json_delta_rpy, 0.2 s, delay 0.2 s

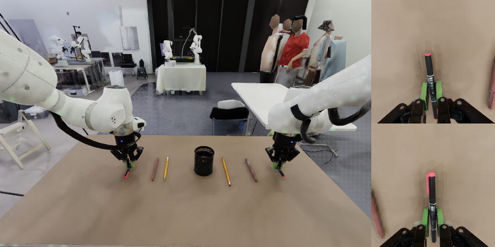R 568 -401 31, 0 0 -100, 0 -100 0, 10. L 569 240 28, 0 1 -100, 1 -100 -1, 10. Camera -9 -8 534, 89 1 -46, 1 -100 0

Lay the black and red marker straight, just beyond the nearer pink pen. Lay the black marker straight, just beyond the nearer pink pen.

{"right": {"position": {"x": -0.1, "y": -0.1, "z": -2.9}, "grip": 0.00}, "left": {"position": {"x": -0.3, "y": 0.2, "z": -2.9}, "grip": 0.00}}
